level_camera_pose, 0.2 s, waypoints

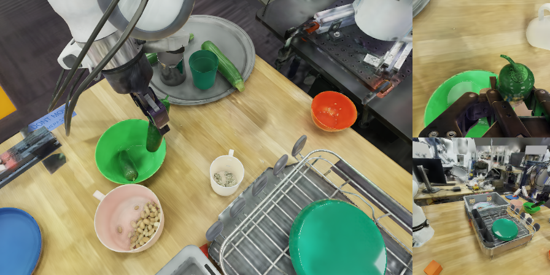R -94 489 274, 26 94 -21, 56 -32 -76, 33. Camera 626, 0 90 44, 100 0 0
R477622318526594479556468424033

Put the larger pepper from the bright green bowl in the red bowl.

R497618323517596479551473418000
